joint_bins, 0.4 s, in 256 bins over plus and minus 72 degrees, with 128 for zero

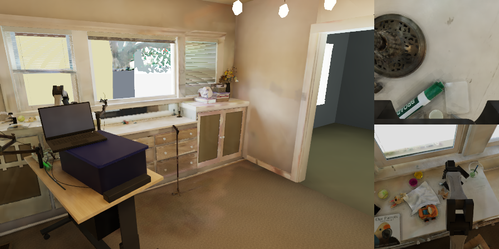R joints -31 133 108 -56 14 50, 392 -242 14, 1 -29 -96, -99 -14 3, 41. Camera -2247 705 617, 64 -72 -27, -75 -67 0

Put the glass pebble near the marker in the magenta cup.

128 128 128 128 127 128 34
